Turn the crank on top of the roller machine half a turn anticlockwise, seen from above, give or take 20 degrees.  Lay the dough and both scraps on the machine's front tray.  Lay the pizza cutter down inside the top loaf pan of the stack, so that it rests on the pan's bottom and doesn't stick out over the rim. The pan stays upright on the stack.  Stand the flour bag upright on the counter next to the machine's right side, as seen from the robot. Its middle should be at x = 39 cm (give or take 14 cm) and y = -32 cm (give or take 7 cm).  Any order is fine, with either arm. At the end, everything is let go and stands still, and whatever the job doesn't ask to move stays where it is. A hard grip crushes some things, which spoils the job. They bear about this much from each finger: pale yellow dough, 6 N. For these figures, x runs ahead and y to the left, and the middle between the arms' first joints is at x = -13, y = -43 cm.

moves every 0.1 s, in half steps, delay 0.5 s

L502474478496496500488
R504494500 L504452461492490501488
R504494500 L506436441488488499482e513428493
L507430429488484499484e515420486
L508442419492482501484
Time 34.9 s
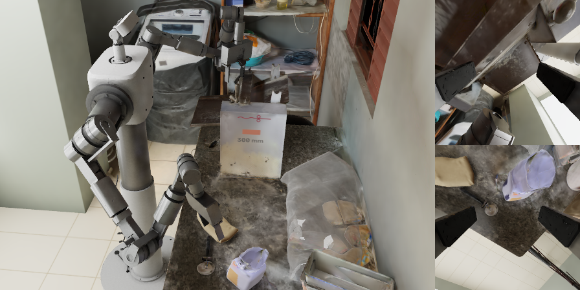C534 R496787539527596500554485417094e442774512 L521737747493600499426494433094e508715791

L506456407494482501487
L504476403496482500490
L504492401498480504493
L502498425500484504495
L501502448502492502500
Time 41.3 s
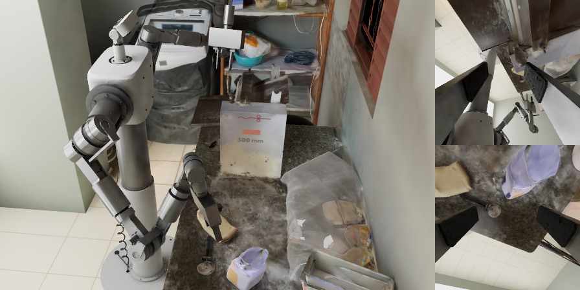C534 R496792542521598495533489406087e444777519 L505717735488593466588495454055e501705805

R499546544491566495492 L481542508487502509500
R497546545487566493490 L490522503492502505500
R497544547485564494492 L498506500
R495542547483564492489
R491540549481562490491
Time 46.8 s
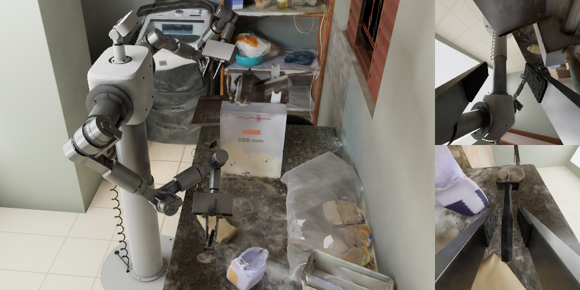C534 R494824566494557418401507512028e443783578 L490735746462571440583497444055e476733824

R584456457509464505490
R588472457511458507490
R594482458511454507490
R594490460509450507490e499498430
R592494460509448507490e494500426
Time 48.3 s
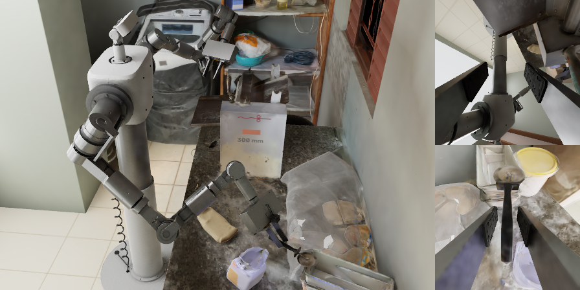C534 R561797532557571458443498418028e457771526 L490735746462571440583497444055e476733824

hold
hold
R521504490500498502490
R542508479
R554508474502500504490
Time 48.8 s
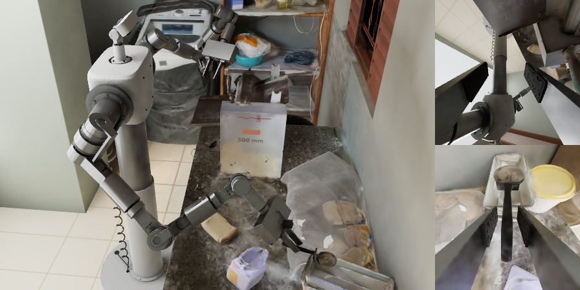C534 R572794525566569470459500409028e455768516 L490735746462571440583497444055e476733824

R559510472
R562510473502500504490
R560510474502498504490e539474530
R559510472502498504490e540472534
R560514476502500504490
R552522478502500504490
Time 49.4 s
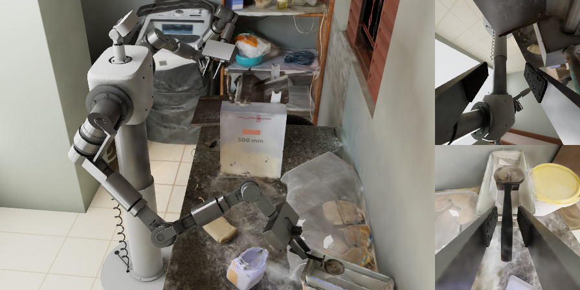C534 R580797520564571470459499409028e460765517 L490735746462571440583497444055e476733824

R544528481
R533538486
R521546492
R512550497e511498529
R510550497e509500529
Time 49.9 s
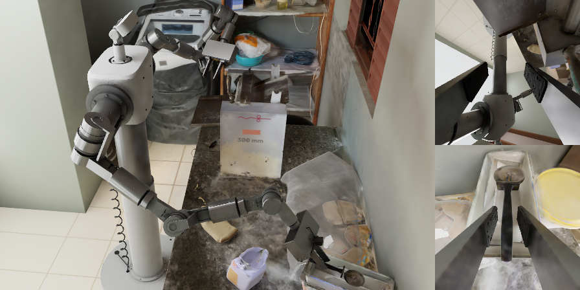C534 R596802512561574472459499409028e470757523 L490735746462571440583497444055e476733824

R506544499
R504534500
R502528500
R500522502
R500512500500500502514
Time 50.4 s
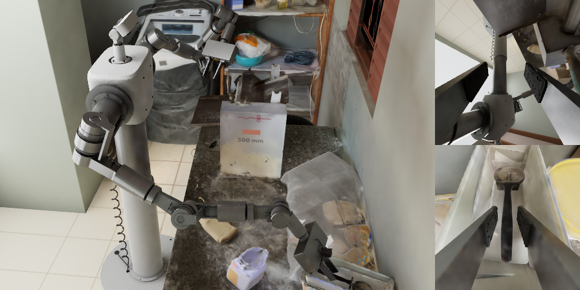C534 R603813509561574473460500408028e475753529 L490735746462571440583497444055e476733824

R500504500500500502513
hold
hold
hold
hold
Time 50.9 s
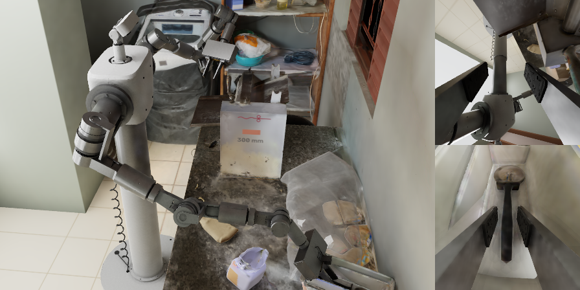C534 R603821509561574473460499408032e476753532 L490735746462571440583497444055e476733824

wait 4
R485476508
R469452513
R458442517
R454434517
R450432521500496500500
R446432524500492500500
R436440541500472502500e457534476
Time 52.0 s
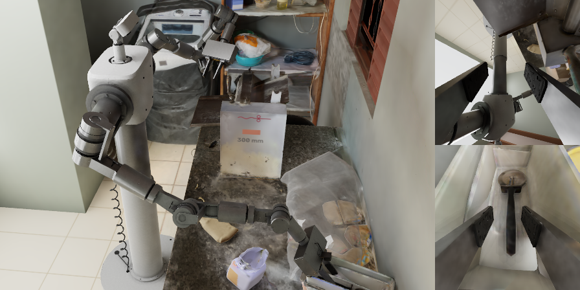C534 R602816511561574473461499408041e475754531 L490735746462571440583497444055e476733824

R428448558500450504500e448534465
R427468566503438506500
R429480570503432506500
R424490584500434504500
R422494595500436504500
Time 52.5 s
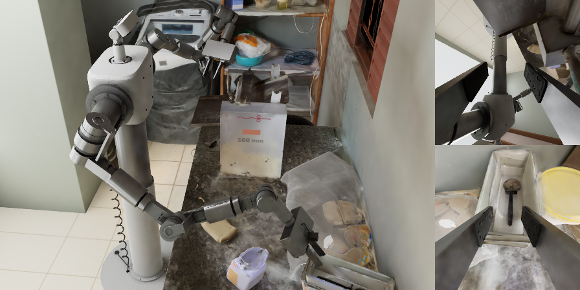C534 R589798518563574478468499405041e465762523 L490735746462571440583497444055e476733824

R420502601500446504500
R420506603500456502500
R421510605498458502500
R421510605498458502500
R421510607498458502500
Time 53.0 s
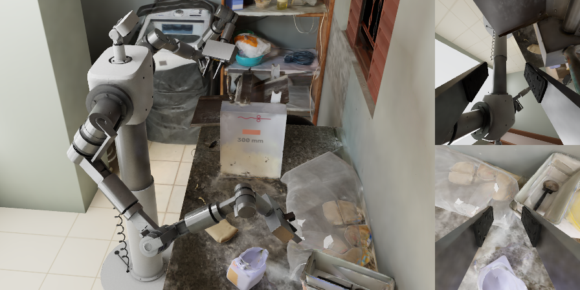C534 R569790539561577517528499404041e454767513 L490735746462571440583497444055e476733824

R421510607498460504500
R423512605498460502500
R422516603498458502500
R420526599498456502495e500520542
R420530597498458502495e497522545
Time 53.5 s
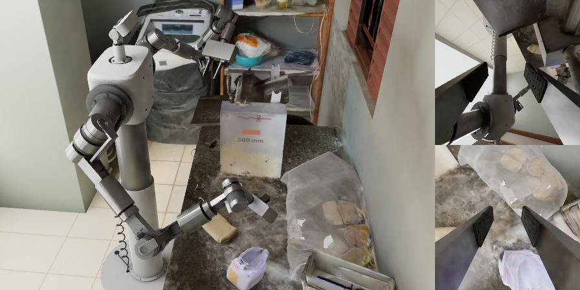C534 R547792567547579540566499425041e449771513 L490735746462571440583497444055e476733824

R419540593498458502500
R421548587496456500500
R422558579496458500500
R422562577498460500500
R423564574498460502500
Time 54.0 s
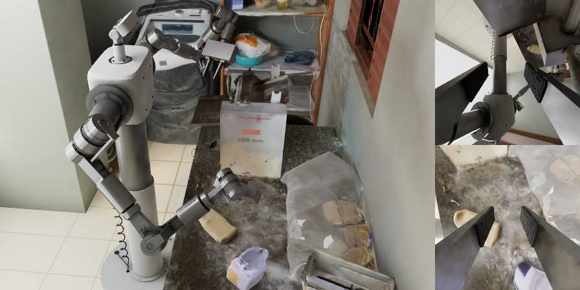C534 R526797595526581553590499457037e449775521 L490735746462571440583497444055e476733824

R423566572496458502500
R425566570496460500500
R427564570498460500500
R444564564498472500500
R462562558498482500500
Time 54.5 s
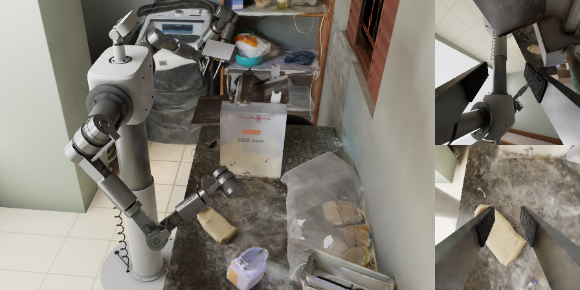C534 R504812617503583556600499497037e447780531 L490735746462571440583497444055e476733824

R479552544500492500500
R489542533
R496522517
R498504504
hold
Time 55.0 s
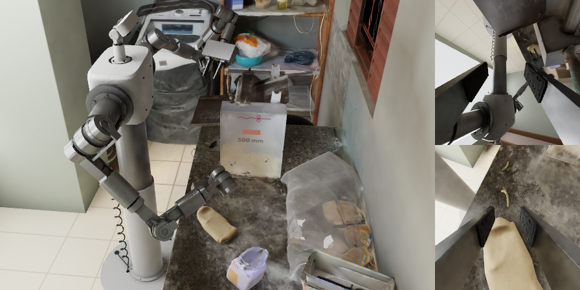C534 R487830635484584552595500530037e446784542 L490735746462571440583497444055e476733824

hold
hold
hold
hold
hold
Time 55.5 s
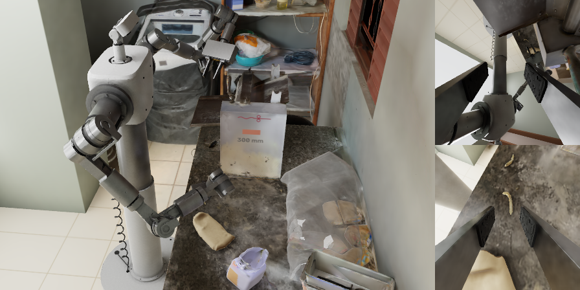C534 R484838641483584551595500532037e444786546 L490735746462571440583497444055e476733824

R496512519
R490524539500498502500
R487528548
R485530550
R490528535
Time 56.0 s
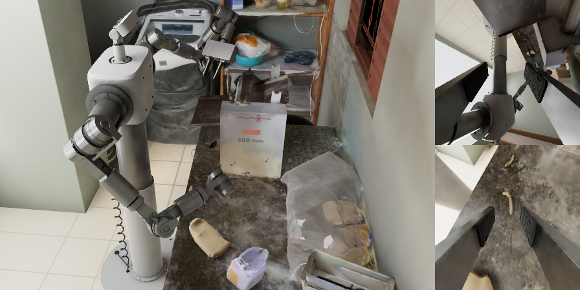C534 R484838641483584551595500532037e444786547 L490735746462571440583497444055e476733824

R494524519
R497512506
hold
hold
hold
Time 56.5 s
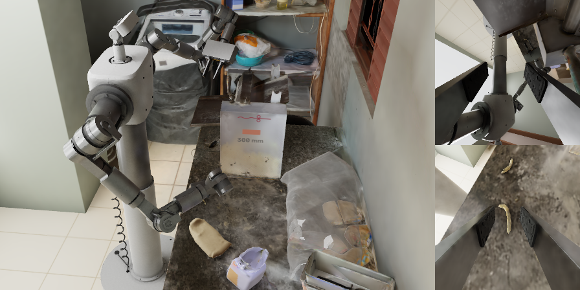C534 R482843651482584552595501533037e443786554 L490735746462571440583497444055e476733824

R500502502498500500500
R500504502
R500504500
R500504500
R500504500
R500504500
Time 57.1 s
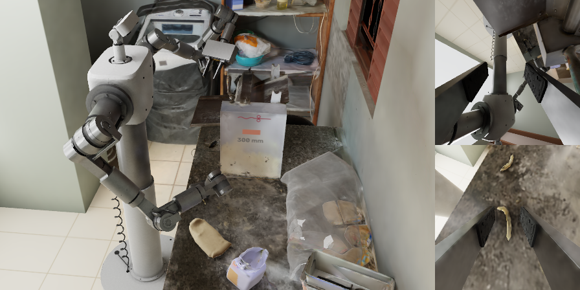C534 R481846652482584551595501533037e443787556 L490735746462571440583497444055e476733824

hold
R500504500
R500504500
R500502500
R500500500
